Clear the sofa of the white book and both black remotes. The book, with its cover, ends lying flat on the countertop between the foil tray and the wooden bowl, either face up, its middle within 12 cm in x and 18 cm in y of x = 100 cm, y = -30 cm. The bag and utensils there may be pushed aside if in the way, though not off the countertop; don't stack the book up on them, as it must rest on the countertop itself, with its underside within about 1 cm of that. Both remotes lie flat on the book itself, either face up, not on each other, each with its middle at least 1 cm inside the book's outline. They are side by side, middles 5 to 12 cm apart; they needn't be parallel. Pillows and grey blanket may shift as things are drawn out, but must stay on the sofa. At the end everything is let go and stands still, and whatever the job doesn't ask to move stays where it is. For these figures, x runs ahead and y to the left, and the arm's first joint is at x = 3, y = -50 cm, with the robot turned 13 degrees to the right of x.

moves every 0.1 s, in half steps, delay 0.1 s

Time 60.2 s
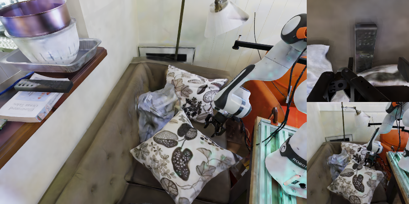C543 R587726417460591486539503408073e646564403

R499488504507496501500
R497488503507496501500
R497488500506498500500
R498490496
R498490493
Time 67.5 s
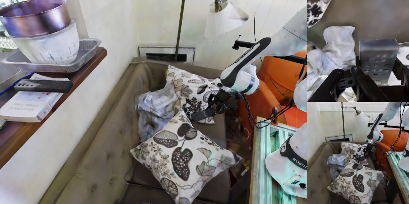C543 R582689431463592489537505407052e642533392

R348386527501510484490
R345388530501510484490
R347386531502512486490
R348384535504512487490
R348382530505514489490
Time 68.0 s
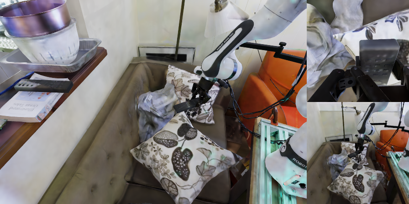C543 R552668432473596490533500406052e618517383

R346380520504514490490
R346378506504514493490
R346376494504514496490
R349376479504514498490
R353374469503514500490
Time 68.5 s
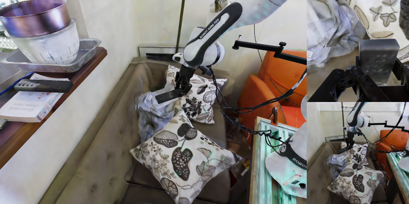C543 R529650429478597493527499404052e605509372

R360374453503514503490
R363372444503514503490
R368372430503514506490
R370372419503514506490
R376372407503514508490
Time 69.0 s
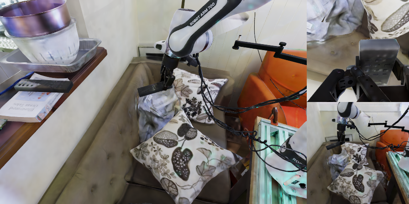C543 R508629416479598496519500402052e600502358

R378372399502514510490
R381372393502512510490
R384370390500512511490
R382370389500512511490
R382370386499512513490
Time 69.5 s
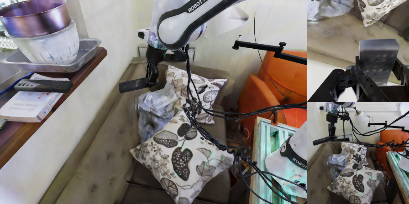C543 R491609396477597500511503401052e601497344

R379372386499512513490
R379372386500512511490
R372376388500512511490
R367382388500510511490
R355390388499510513490
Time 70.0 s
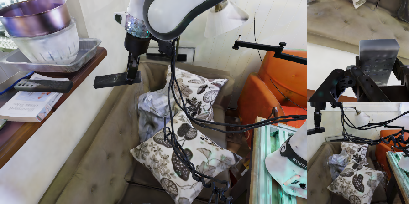C543 R473587373473596505501506400052e600495336

R345400387496510513490
R327420392492510514490
R313438395489508514490
R301466408488508513490
R293486417486506512490
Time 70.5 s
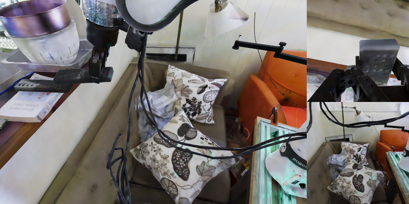C543 R450574354468594509494507400052e589500338

R304500430485506510490
R316506441485504510490
R349506456486504509490
R376502465489502509490
R410496476493502507490
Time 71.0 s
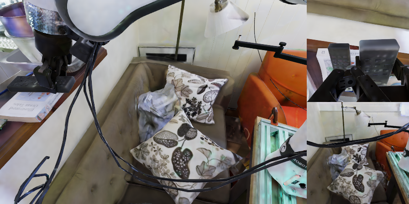C543 R430576346466594506490503400052e574510342

R434492482495500506490
R451490484495500506490
R460490484495498506490
R464492485496498504490
R466494484496498504490
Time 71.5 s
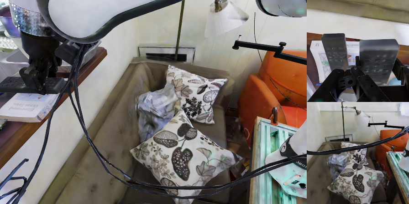C543 R425576345465594505490502401052e568515342

R467494485496498504490
R471490492497498506490
R480484501
R490482505
R497486506
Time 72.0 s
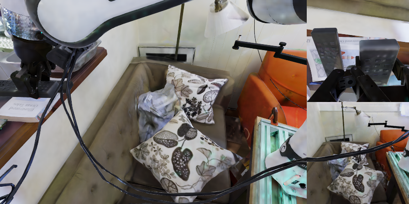C543 R421576343464593504490500401052e565518342

R503492503
R506498500
R507502498
R507502498
R507502498
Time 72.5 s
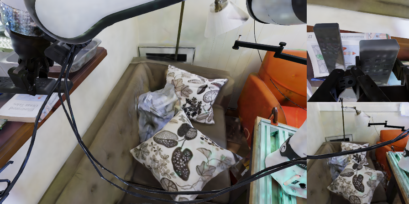C543 R421575344463593504490500400052e565518342

R507502498
R507502498
R507502498
R507502498
R506500500
R506498500
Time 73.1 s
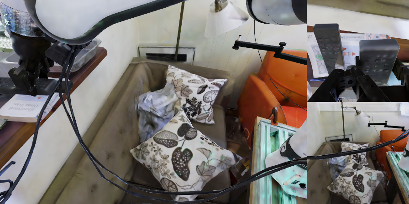C543 R421575344463593504491500400052e565518342

R506498500
R504496501
R503498503
hold
hold
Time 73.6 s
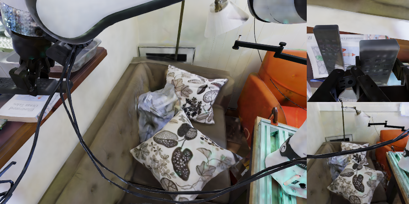C543 R422575344463593504491500400052e566517342

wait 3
R496500499
R496500499
R489518500
R482536502
R472560506
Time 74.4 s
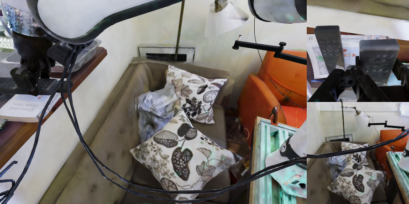C543 R422577344463593504491500400052e565518342

R462578505
R462576505
R466566501
R473552499
R477540498
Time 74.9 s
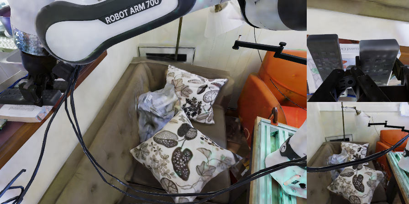C543 R419589345464593502491498400052e563521343

R482526499
R484516499
R486510500
R486506500
R487506499
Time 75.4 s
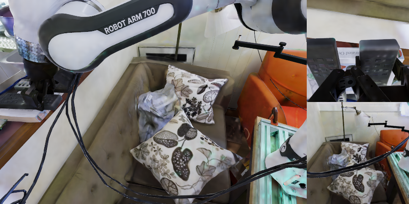C543 R418591345464593502491499400052e561523343

R489504500
R490502502
R492500503
R493500502
hold
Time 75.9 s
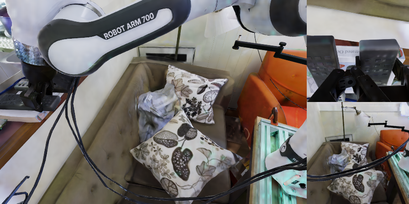C543 R416591345463593504491500400052e561524343

hold
hold
R504498501
R506498500
R506498500
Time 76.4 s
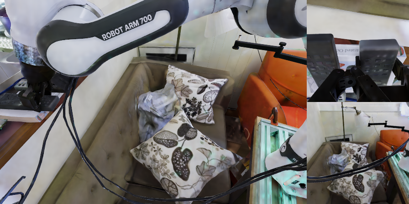C543 R416591345463593503491500400052e560524343

R506498500
R506500500
R504500498
R504500498
R504500498499500499515
R504500498499500499515
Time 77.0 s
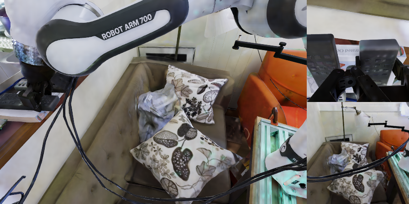C543 R416591345463593503491500400052e560524343

R504500498499500499515
R503500500499500499509
hold
hold
hold
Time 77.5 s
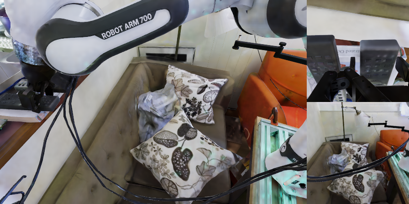C543 R416591345464593504490500400067e560524343

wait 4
R506484497
R508470497
R520440497
R528416496
R545400490
R558394489
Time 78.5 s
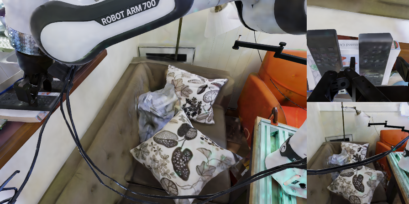C543 R419579344463593503489499401067e564519342

R568408487
R575426485
R569452488
R561472491
R544492497
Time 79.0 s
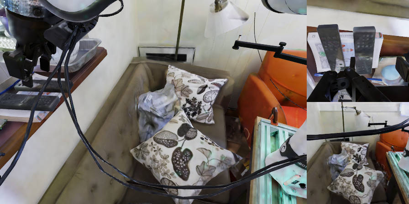C543 R427564341463593503489498401067e571512340

R530506501
R521512504
R516514504
R514512502
R513510501
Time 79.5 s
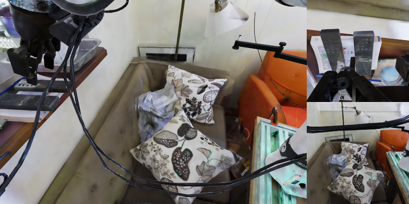C543 R430564341464593503489499401067e574509339

R510506501
R504502501
hold
hold
hold
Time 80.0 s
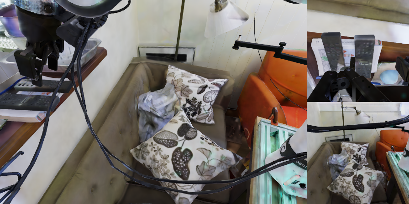C543 R431565342464593503491500400067e575508340

R496500499
hold
hold
hold
hold
